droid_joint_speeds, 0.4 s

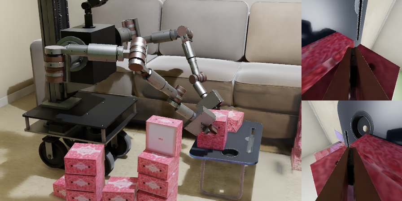R joints -2 94 -47 -52 37 22 -146, 682 -63 368, 69 41 -60, -67 3 -74, 0. L joints -12 78 71 -76 31 20 73, 677 116 368, 66 -44 -60, 67 -2 74, 0. Camera 944 -1739 1142, -32 88 -34, 94 34 0

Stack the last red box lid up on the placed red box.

[-0.01, 0.01, -0.02, 0.04, 0.03, -0.03, -0.01, 1.00, 0.02, -0.01, -0.02, 0.04, 0.03, -0.03, -0.01, 1.00]
